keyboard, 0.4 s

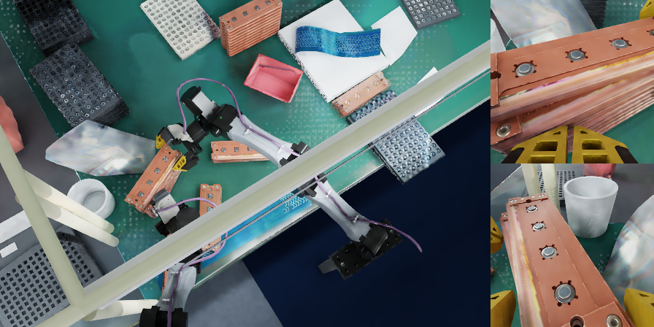R -218 1228 398, -76 32 -56, -59 1 81, 73. L -233 1248 270, -55 42 72, 80 1 61, 0. Camera 1349, 0 96 29, 100 0 0

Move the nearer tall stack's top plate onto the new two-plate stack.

R> d24 r41 i2 e3 j3 x31 L> a1 w1
